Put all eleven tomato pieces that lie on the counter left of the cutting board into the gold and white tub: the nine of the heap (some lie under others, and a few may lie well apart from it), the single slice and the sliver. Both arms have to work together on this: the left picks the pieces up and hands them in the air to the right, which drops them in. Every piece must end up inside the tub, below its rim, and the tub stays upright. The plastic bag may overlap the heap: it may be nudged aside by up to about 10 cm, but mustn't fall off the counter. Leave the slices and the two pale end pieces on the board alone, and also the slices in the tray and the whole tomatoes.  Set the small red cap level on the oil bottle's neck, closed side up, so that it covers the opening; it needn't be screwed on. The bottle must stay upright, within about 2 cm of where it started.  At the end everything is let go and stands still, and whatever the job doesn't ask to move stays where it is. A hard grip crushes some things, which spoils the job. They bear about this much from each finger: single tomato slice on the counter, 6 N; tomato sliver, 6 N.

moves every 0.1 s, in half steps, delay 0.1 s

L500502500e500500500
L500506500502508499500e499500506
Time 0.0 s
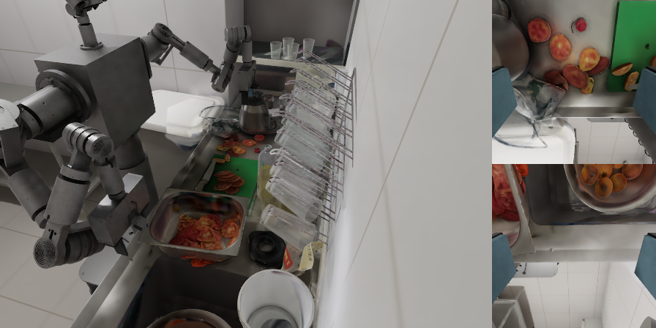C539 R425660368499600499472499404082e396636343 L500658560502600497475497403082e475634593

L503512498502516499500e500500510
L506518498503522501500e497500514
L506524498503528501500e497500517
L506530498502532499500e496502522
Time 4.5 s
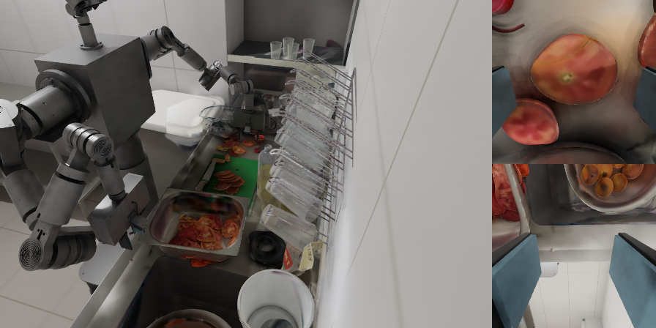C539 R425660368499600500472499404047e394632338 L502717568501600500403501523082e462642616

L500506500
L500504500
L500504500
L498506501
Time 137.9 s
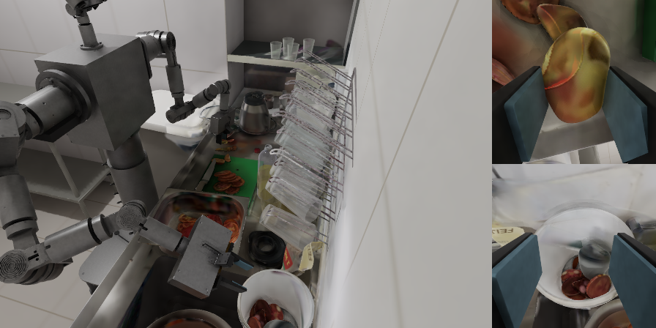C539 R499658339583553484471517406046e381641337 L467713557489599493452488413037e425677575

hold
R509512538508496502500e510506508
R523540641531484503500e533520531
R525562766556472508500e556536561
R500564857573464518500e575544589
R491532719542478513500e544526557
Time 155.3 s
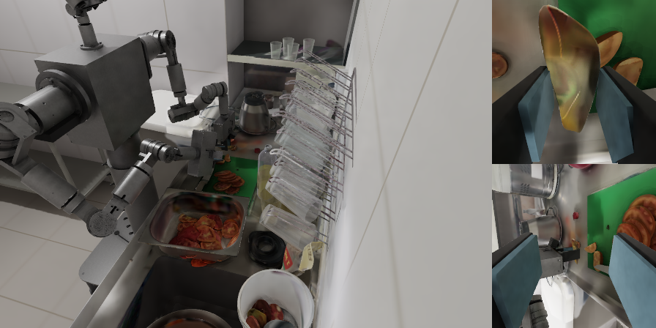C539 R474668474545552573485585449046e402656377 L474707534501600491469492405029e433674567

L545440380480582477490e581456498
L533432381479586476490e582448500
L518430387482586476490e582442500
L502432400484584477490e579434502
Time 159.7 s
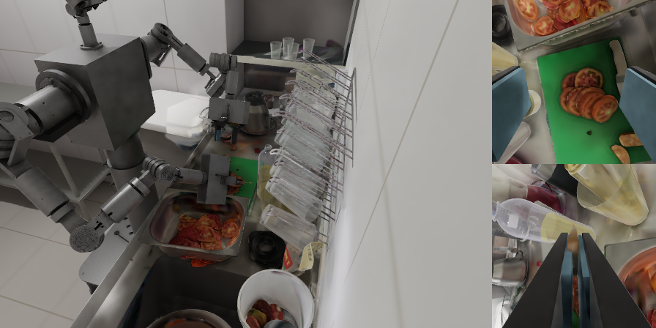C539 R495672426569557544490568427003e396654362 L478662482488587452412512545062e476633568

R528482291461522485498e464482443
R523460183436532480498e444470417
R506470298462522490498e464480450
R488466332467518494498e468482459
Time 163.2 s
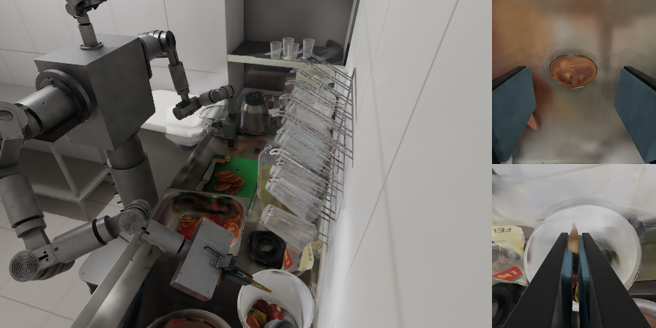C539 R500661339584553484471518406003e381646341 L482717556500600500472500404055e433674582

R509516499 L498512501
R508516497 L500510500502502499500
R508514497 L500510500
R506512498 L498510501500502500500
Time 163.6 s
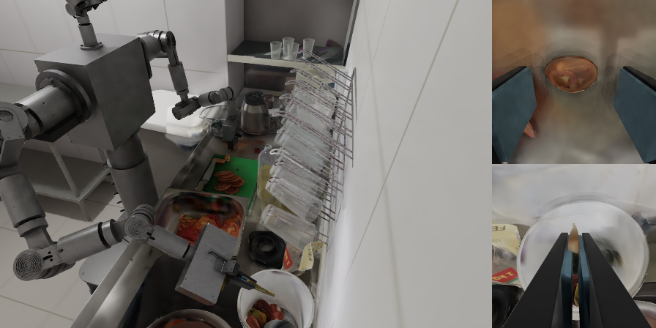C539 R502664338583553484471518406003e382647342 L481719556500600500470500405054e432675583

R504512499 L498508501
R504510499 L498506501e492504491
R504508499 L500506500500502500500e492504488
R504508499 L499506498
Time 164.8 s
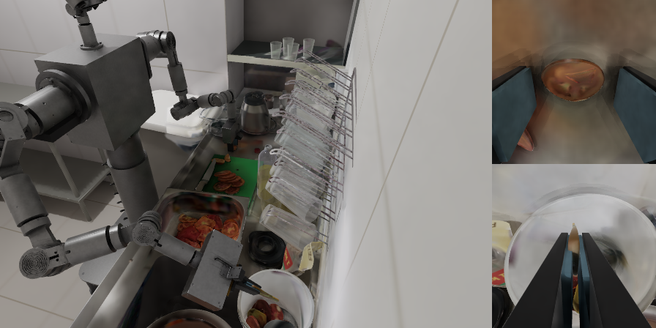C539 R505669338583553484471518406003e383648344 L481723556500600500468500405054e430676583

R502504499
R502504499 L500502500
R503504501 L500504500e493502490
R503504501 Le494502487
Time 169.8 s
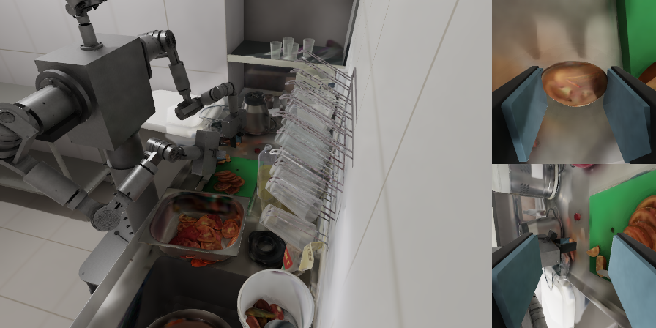C539 R477670478546551573486585450045e402658383 L487710544505599490445494416039e439672579

L537432359475584478490e580452497
L519424357474588476490e580444497
L499424363475588478490e580436497
L482426380478584481490e575430497
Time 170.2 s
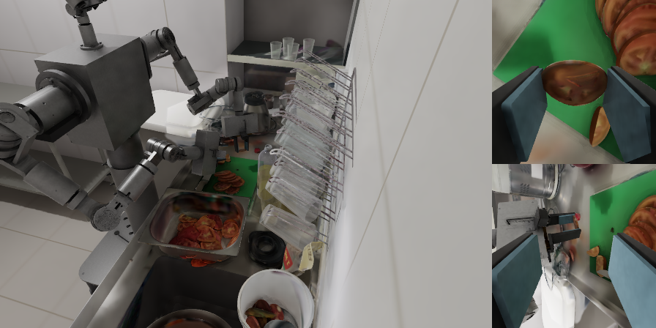C539 R477670478546551573486585450045e402658383 L493695512505594465405494470039e455661578

L469432400482578483490e568428497
L463440421483568485490e559430499
L465450441487556487490e549436501
L470462460489544491490e537444501
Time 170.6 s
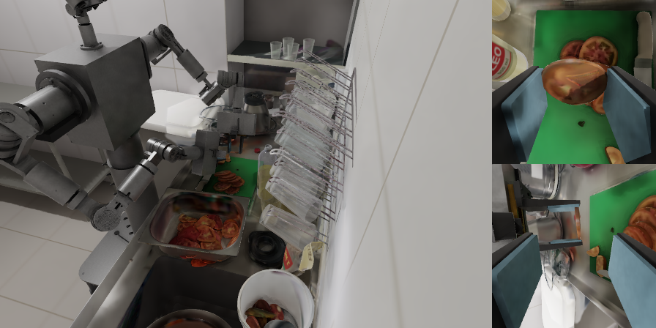C539 R477670478546551573486585450045e402658383 L485681490491587451404506527039e469647577

L478472474491532494490e527458504
L489486488497516495490e514476503
L498496497e506492501
hold
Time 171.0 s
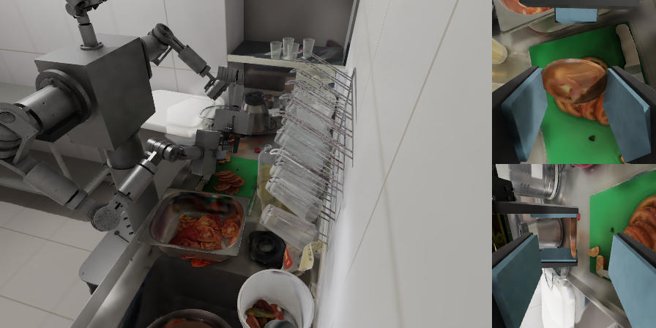C539 R477670478546551573486585450045e402658383 L481676485485585449412512545039e474639577

hold
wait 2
L490488485e501496487
L472470459e505488461
L470466452e504486456
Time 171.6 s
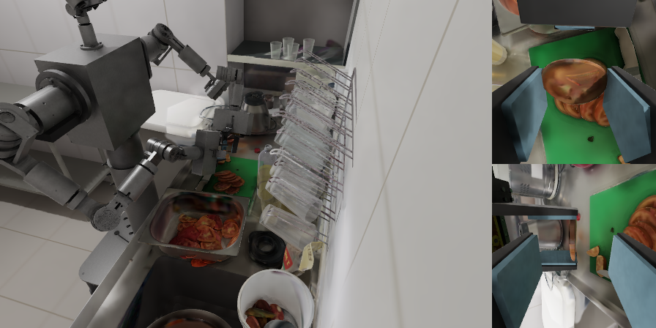C539 R477670478546551573486585450045e402658383 L480675483485585450411511545039e475638576

L487482477e503492479
L497496495
hold
hold
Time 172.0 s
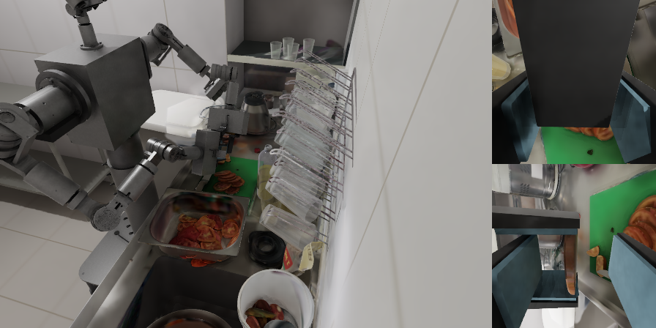C539 R477670478546551573486585450045e402658383 L476671478485585449412512545039e475636571

hold
R500498500500500500460
R500500500500500500460
R500500500500500500470
R500500500500500500489
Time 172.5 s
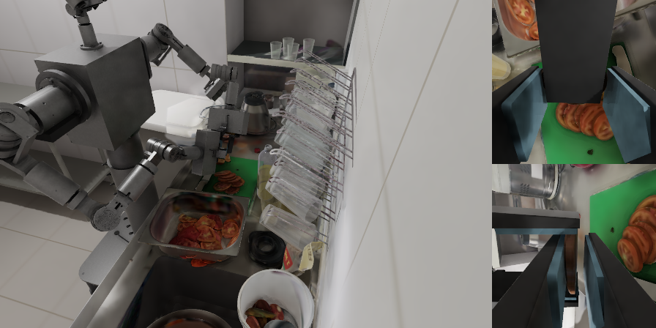C539 R477670478546551573486585450007e402658383 L476671478485585449412512545039e475636571

hold
hold
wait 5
L501500502500500500516
L501500502500500500516
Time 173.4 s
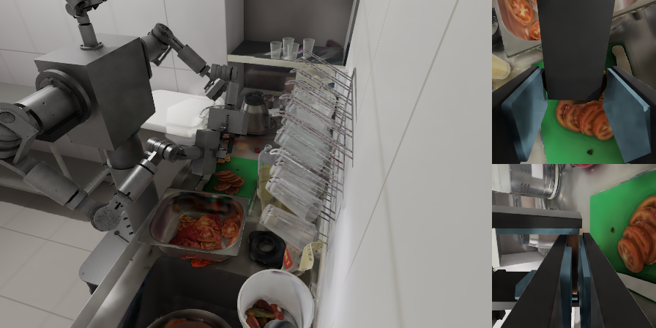C539 R477670478546551573486585450003e402658383 L476671478485585449412512545043e475636570

L502488506500500500507e493514493
L503478512e493512493
L504466517
L507458524
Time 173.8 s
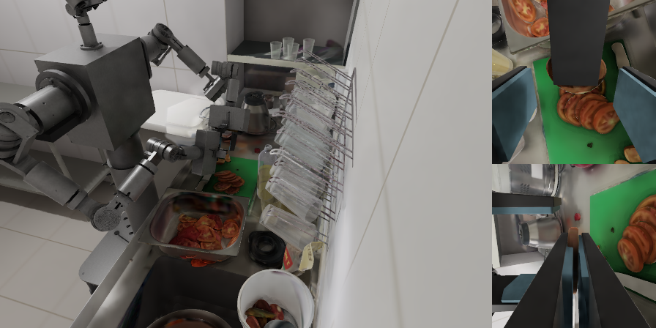C539 R477670478546551573486585450002e402658383 L477668480485585449412512545053e475637570

L506474513
L504494502
hold
hold
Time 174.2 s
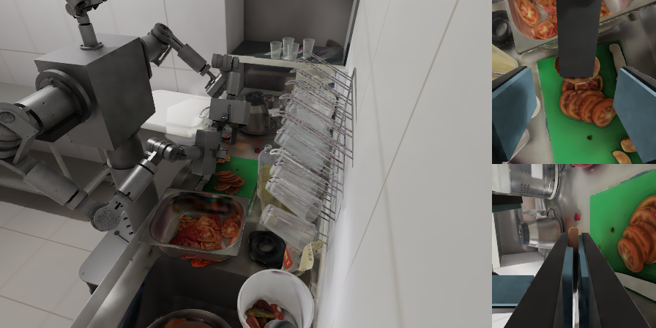C539 R477670478546551573486585450002e402658382 L478663482486585449412512545053e476635571

R515504473495502496499e499498488
R556514397481512486499e492496460
R595520301466524475499e480494427
R610516216450532466499e464490401
R599500153436536466499e454482389
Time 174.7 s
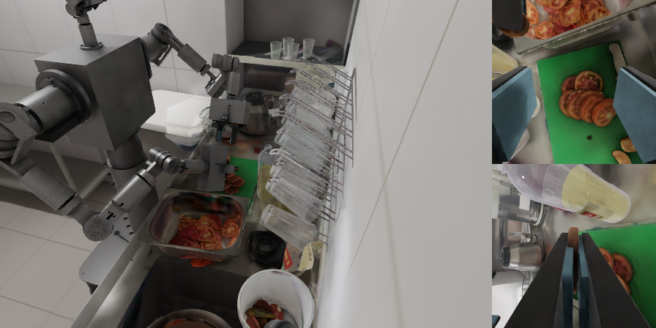C539 R491674447562556556491576435002e399657373 L478663482486585449412512545053e476635571

R549494293462522482499e472486437
R526478285461522485499e465484437
R516452173436532480499e444472410
R502464291462522490499e464480443
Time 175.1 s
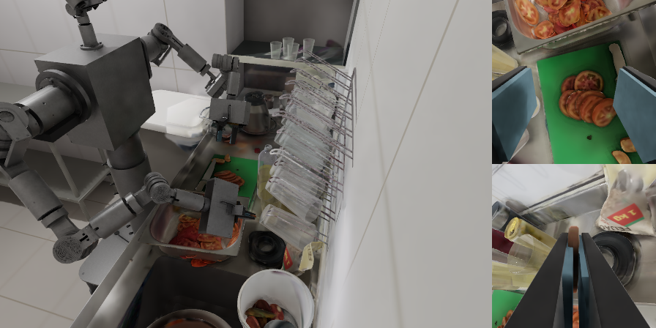C539 R503670386580558517485546413002e391653355 L478663482486585449412512545053e476635571

R485462327467518494499e465482456
R471444286454522493499e457478447
R471456346468518495499e467482462
R487484446490508500499e488492486
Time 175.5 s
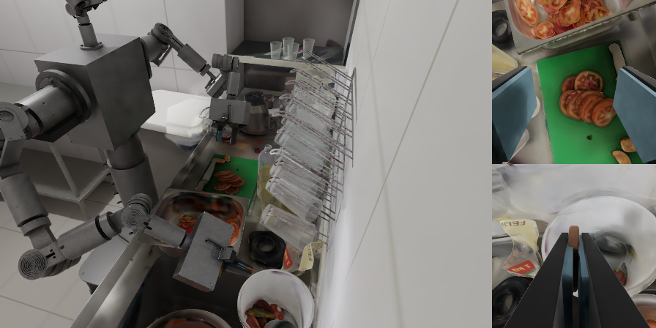C539 R499660343583553487473519406002e382649343 L478663482486585449412512545053e476635571

R499498491
hold
hold
hold
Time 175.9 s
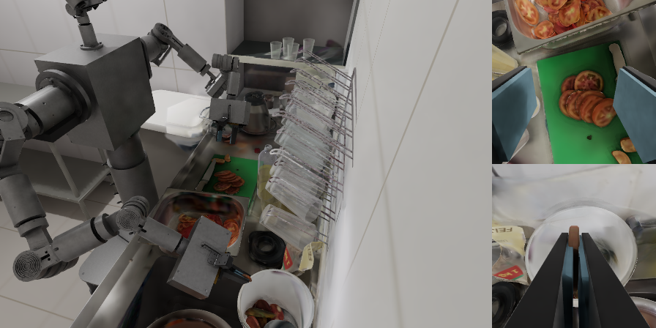C539 R498659339583553484471517406002e381648342 L478663482486585449412512545053e476635571

Le498502501
L504502502498504497500e497506502
L511504505497506492500e494512502
L517508508498508489500e491518501
L521510510495510486500e488522501
L526512514496510483500e485526503
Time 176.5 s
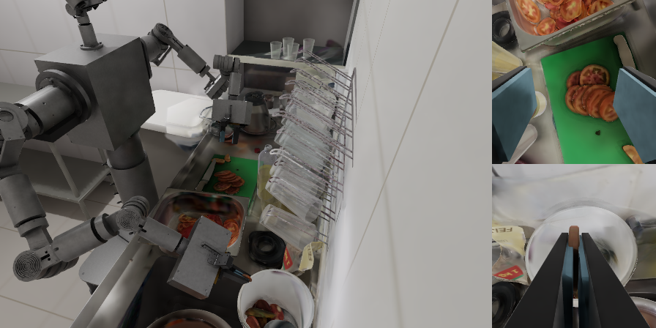C539 R498659339583553484471517406002e381648342 L481665484489585448415519550053e474638572

L528514517498512482500e483530500
L532518522498512479500e479532502
L535522530500512478500e476536504
L536526536502514477500e472538502
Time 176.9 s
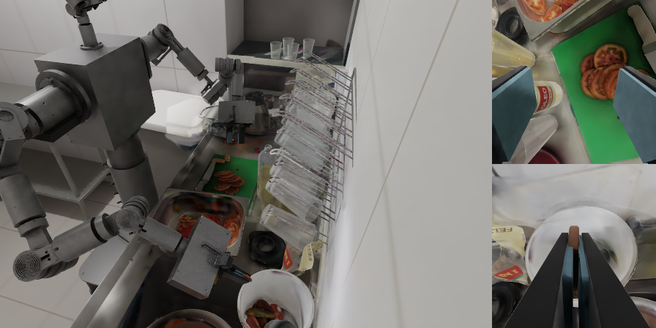C539 R498659339583553484471517406002e381648342 L488668489497585448425533557053e470644573

L537530540502514477500e469540504
L536534550505514479500e466540504
L535538559510512479500e463540503
L529542565510512479500e460542505
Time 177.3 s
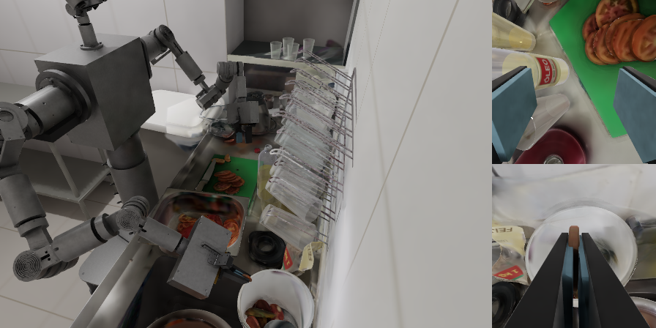C539 R498659339583553484471517406002e381648342 L497675499507587451439543567054e464653573

L523548574514512481500e457542507
L519550581516512484500e456538506
L512552586517512486500e456538506
L503554590519510489500e453536505
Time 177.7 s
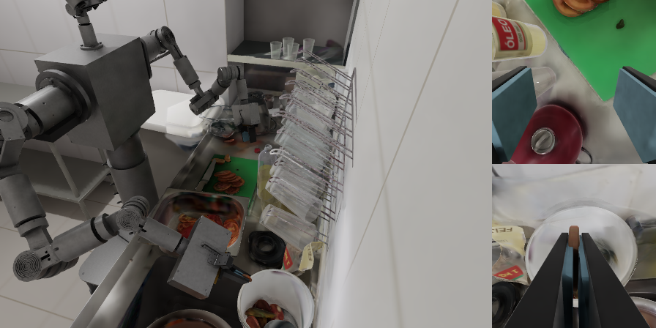C539 R498659339583553484471517406002e381648342 L502685516516590460453543577054e455662575

L493556594522510493500e453532505
L486554597524512496500e453530505
L477552598523512499500e453528505
L470548595521510503500e454526507
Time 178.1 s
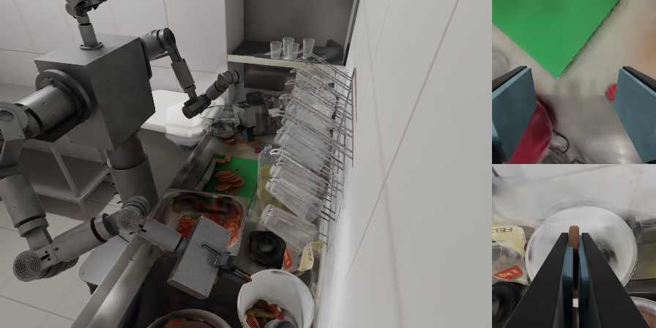C539 R498659339583553484471517406002e381648342 L501697538518595475463530588054e445669576

L462546591521508505500e456522506
L459540586521508505500e456520506
L457536580519508507500e460518505
L457532572516508509500e463514503
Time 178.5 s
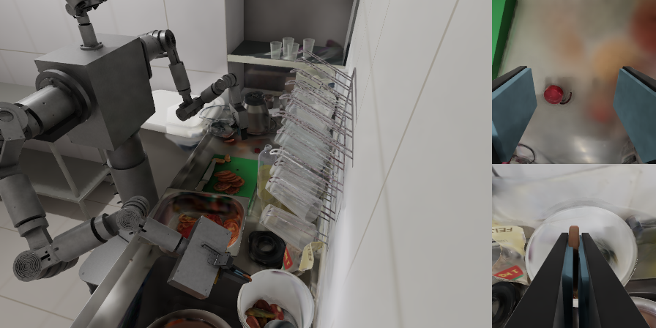C539 R498659339583553484471517406002e381648342 L493706557514599489470514594054e435673577

L458526562513506508500e468512502
L463520552512506507500e472510505
L468514541510504508500e479506502
L476510528506502506500e486504500
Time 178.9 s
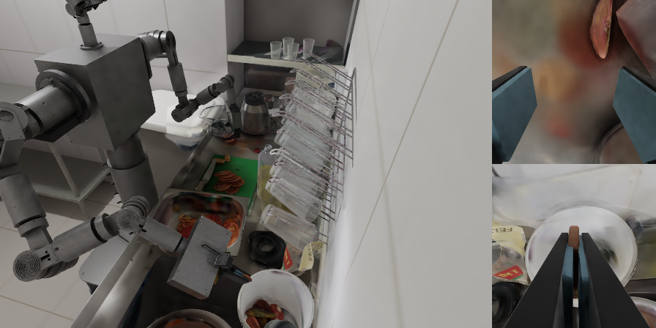C539 R498659339583553484471517406002e381648342 L485711570508600499474503597054e429676578

L487506513e491504501
L494502506e497502502
hold
hold
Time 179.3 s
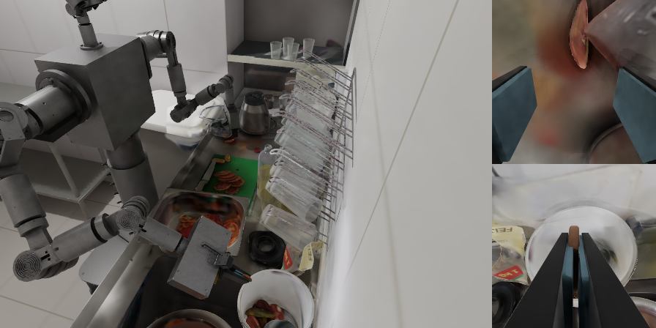C539 R498659339583553484471517406002e381648342 L482712573506600501475501597054e427676578

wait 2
R504510499 L500508500501500502473
R511522498 L499516498501498502473
R513524498 L499518498500496500487
R509516499 L497514499
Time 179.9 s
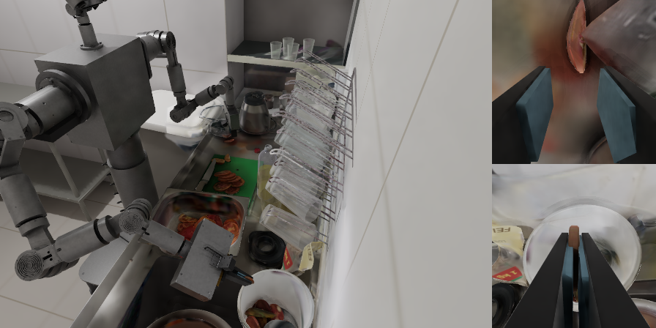C539 R500661339583553484471518406002e382649343 L482714573505600501474500597029e426677578

R509516499 L497512499
R511520498 L500514500500498500500
R509520499 L500514500
R509516499499498498499 L497512499501498502500
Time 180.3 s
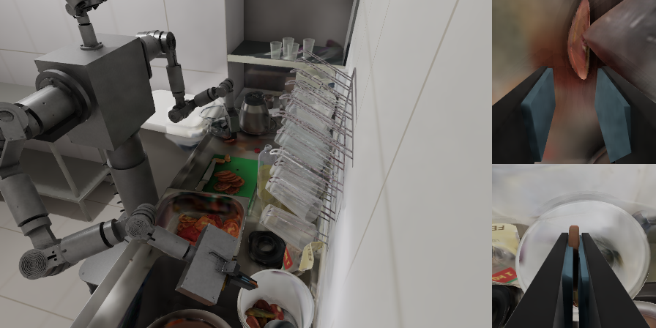C539 R502665338583553484471518406002e382649344 L482717573505600501473500596027e424677578

R506512498 L499510498
R504512499 L499508498
R506512498 L497508499502498499500
R506512498 L496508501
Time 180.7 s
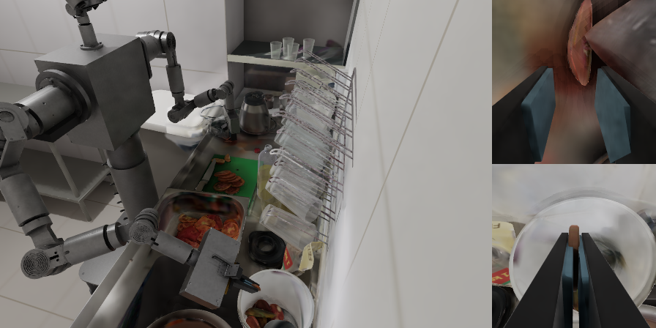C539 R504668338584552484472517406002e383650345 L481719573504600502472500596027e424677578

R506510498 L496508501
R504510499 L497508499
R504508499 L497506499
R504508499 L498506501500498500500
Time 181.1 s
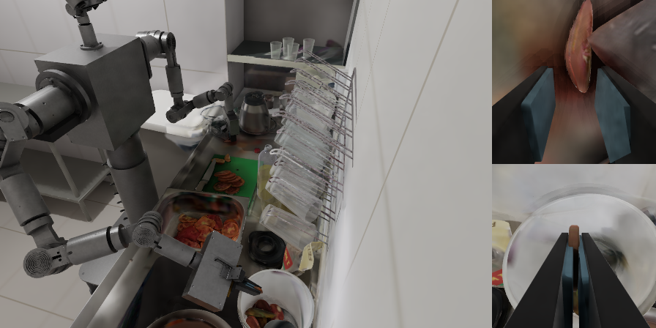C539 R505670338584552484472517406002e383651346 L481721573505600502471499596027e422678578

R504506499 L498506501
R503504501 L497504499
L497502499
L496502501
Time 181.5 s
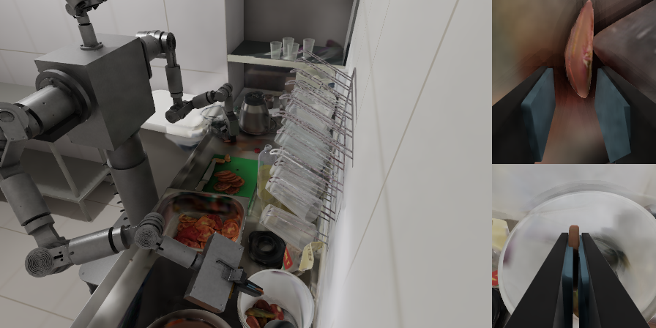C539 R506671338584552484472517406002e384651346 L480722573505600503471499596027e421678578

L496504501
L496504501
L496504501
L497502499
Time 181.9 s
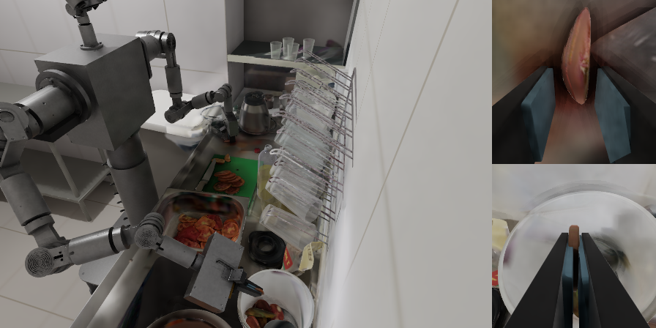C539 R506671338584552484472517406002e384651346 L479723573505600503471499596027e420678578

L497502499
L496504501
L496504501
L494502499
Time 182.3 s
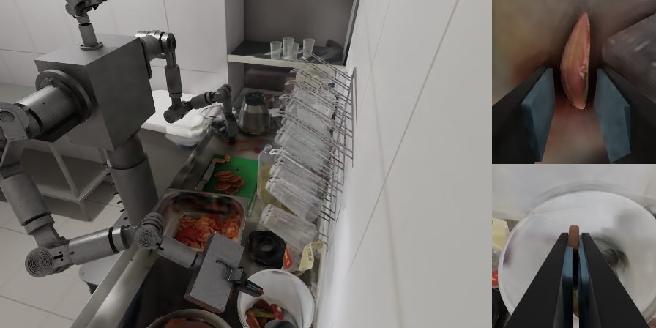C539 R506671338584552484472517406002e384651346 L479723573505600503471499596027e419678578

L496502501
L497504499
L497502499
hold
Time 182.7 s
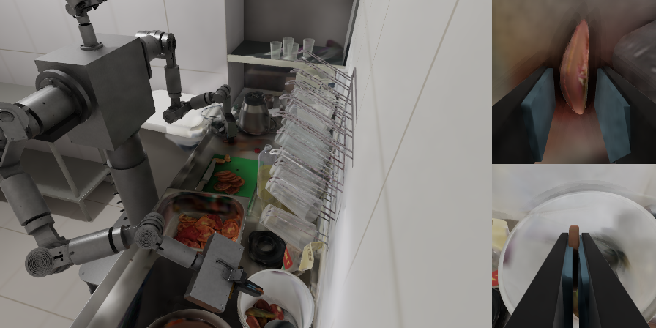C539 R506671338584552484472517406002e384651346 L478724573505600503471499596027e418679578

hold
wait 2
R500500500500500500540 L500500500500500500481
R500500500500500500540 L500500500500500500481
R500500500500500500531 L498500501500500500494
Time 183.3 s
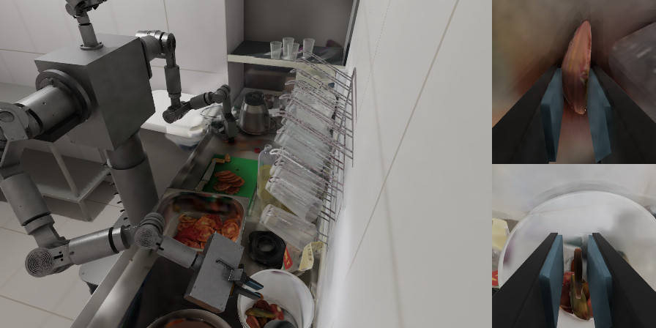C539 R506671338584552484472517406025e384651346 L478724573505600502471499596015e418679578

R500502500500500500512 L500500500500500500494
R496494501 L507496500500500500493
R494486502 L513492498
R491482501 L521492498
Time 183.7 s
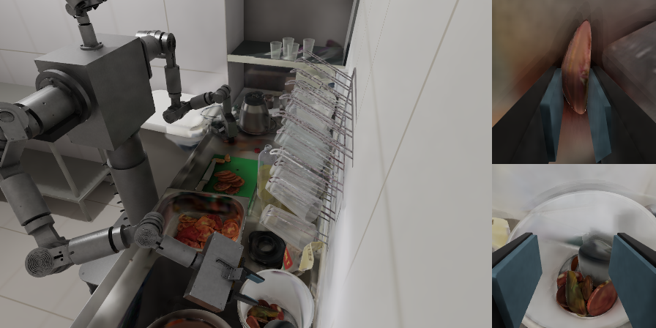C539 R505671338584552484472517406046e384651346 L478724573505600503471499596015e418679578

R489482502 L525494498
R491484501 L522496497
R491484501 L519496499
R487478502 L513478498
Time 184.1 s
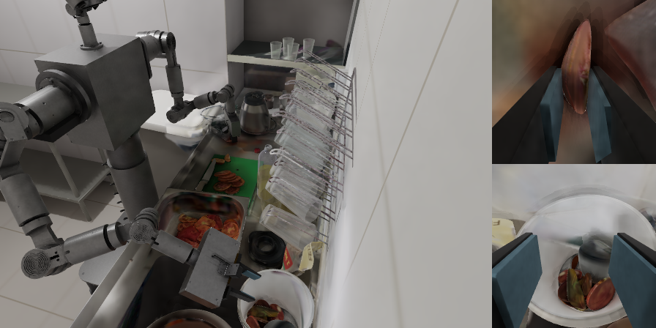C539 R503668339584553484472516405046e382650345 L483723572505600502471499596015e423677577

R482468502 L509462499
R482464502 L506456498
R482464502 L502456499
R489480502 L502476499
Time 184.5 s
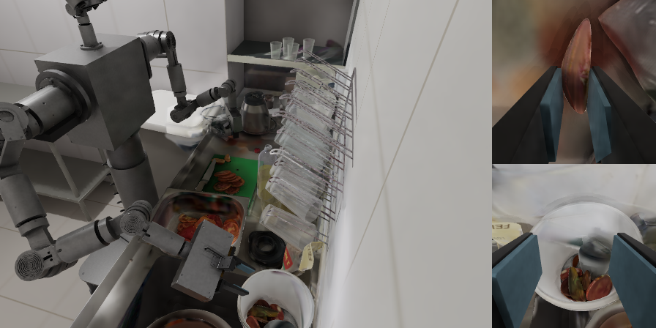C539 R499661339584553484472516405046e381649343 L484715572505600502470499595015e428676577

R498496501 L503494501
hold
hold
R507512536510496500500e508504509
R521540638532486505500e528518534
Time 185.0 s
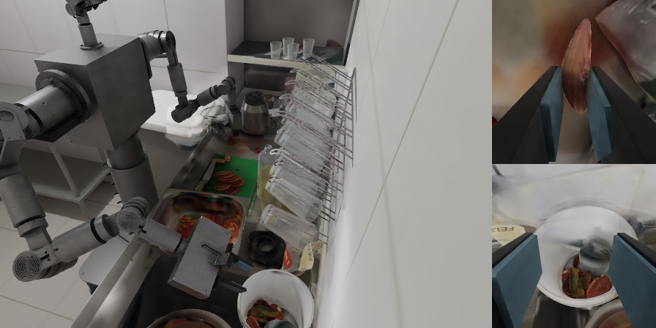C539 R499659341584552486472518406046e382649344 L484713572505600502470499595015e429676576

R523564762556474511500e548532567
R500566857573464518500e559540595
R489534720542478513500e534524561
R461516732543476517500e533522570
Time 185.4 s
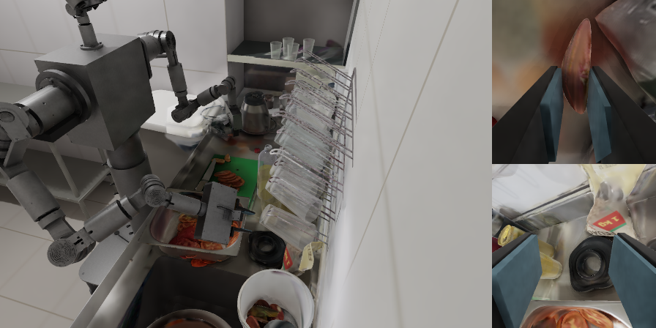C539 R501671395578558523486553416046e391655357 L484713572505600502470499595015e429676576

R413506851568464533500e545528610
R438496723541474521500e528516573
R428484679532478519500e519510564
R395472723542474530500e522512582
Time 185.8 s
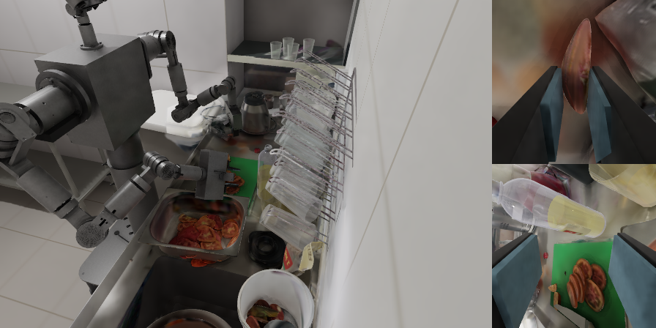C539 R487672448559556558488577438046e397659373 L484713572505600502470499595015e429676576

R417472660528478520500e515506562
R469488555510492508500e506502523
R496498508
hold
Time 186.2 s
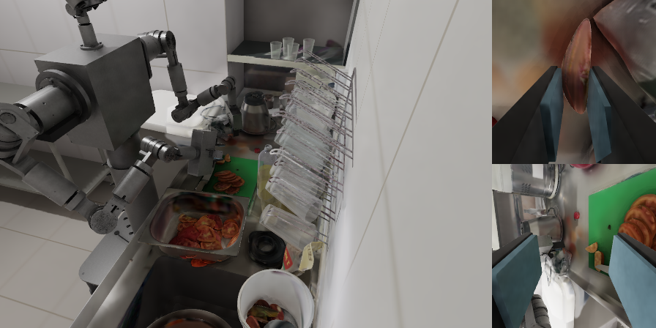C539 R474668474545551573485585449046e400660383 L484713572505600502470499595015e429676576

hold
hold
hold
L502500496e503498498
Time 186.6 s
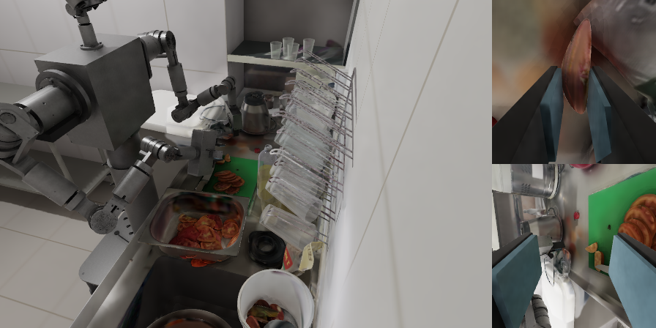C539 R474668474545551573485585449046e400660383 L484713572505600502470499596015e429675576

L507498486497498499490e507498496
L513494472494494499490e511496495
L516490460491492497490e514494493
L522488447488490496490e517494489
L524484436486488497490e523490487
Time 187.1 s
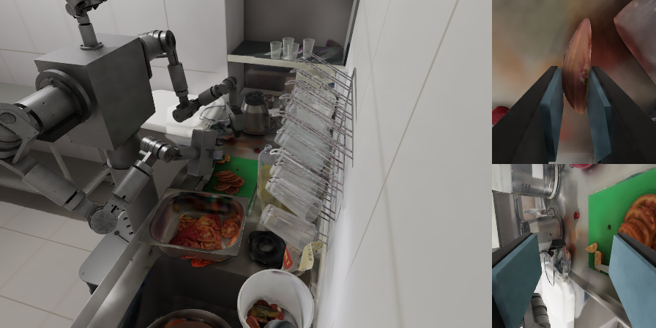C539 R474668474545551573485585450046e400660383 L487711566506600498465504594015e432675575

L526480427484488498490e526488485
L524476418483488500490e529486483
L523470412483486500490e528486481
L519466407481484501490e530484480
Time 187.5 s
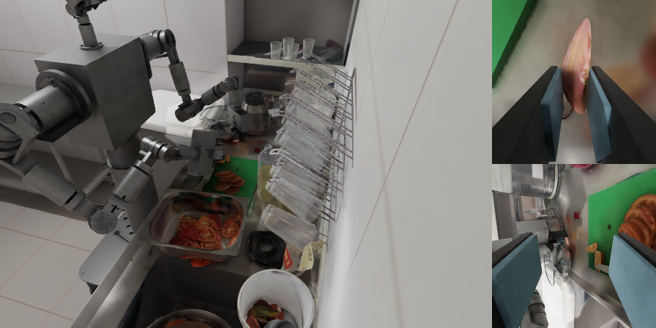C539 R474668474545551573485585450046e400660383 L493707549508599486456516588015e437672571

L513462402481484503490e531482479
L509458402482484505490e533478478
L505454400481484508490e533476478
L496454401481484511490e533474478
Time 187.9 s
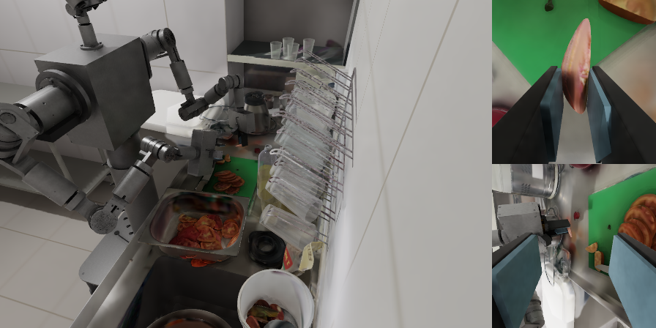C539 R474668474545551573485585450046e400660383 L495700530508596474445526579015e443668567

L492452406483482511490e531474479
L486452411487484513490e532472476
L479454415488486515490e530472477
L476454422488484515490e527472479
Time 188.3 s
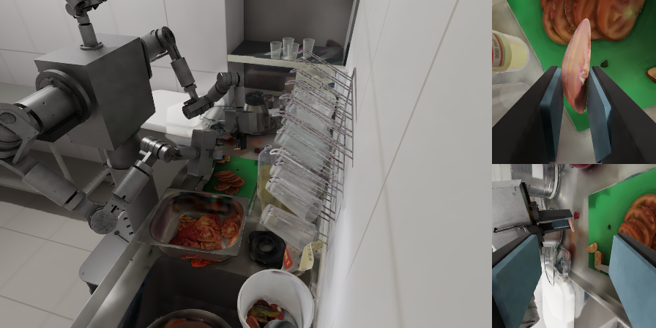C539 R474668474545551573485585450046e400660383 L492688506502592461431529566015e451662562

L474456429491486516490e525472480
L469460436494486516490e525472480
L469464444494486516490e521474481
L469468451496490515490e519474482
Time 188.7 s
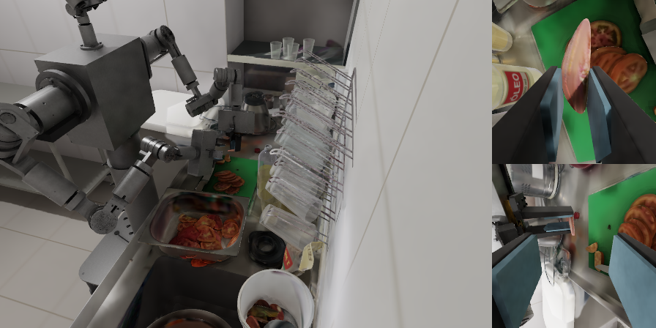C539 R474668474545551573485585450046e400660383 L486679490496589455420524555015e457656557

L469472458500490514490e519474485
L472476466500490514490e515478487
L477480472500492510490e512482489
L481484479500494507490e509486492
